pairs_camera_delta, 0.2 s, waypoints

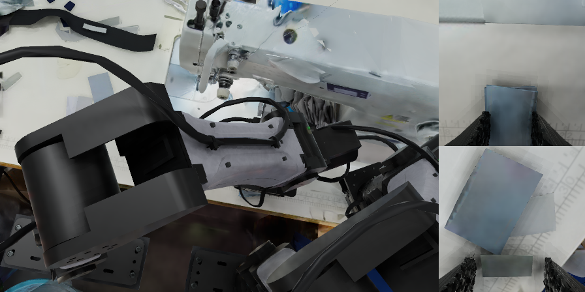R 240 103 729, 0 25 97, 32 92 -24, 52. L 61 50 715, -10 15 98, 98 19 7, 33. Camera 708, 12 -28 -95

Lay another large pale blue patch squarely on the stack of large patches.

R: position x=+0 y=+0 z=+1 grip=-5 | L: position x=-1 y=+0 z=-2 rotation rx=-0.5 ry=+0.0 rz=+0.1 grip=+11
